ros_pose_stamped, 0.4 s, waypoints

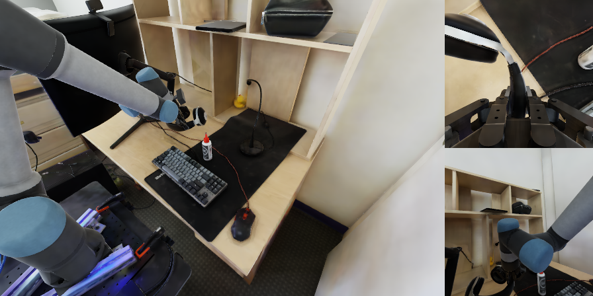R 600 131 113, 35 -21 -91, -63 -77 -6, 16. Camera 98 -462 620, 61 44 -66, 59 -81 0
pose: {position: {x: 0.6000, y: 0.1311, z: 0.1129}, orientation: {x: 0.918, y: -0.335, z: 0.206, w: 0.041}}
gripper: {position: 0.0164}

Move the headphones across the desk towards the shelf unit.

pose: {position: {x: 0.6709, y: 0.1269, z: 0.0629}, orientation: {x: 0.927, y: -0.308, z: 0.212, w: 0.032}}
gripper: {position: 0.0001}
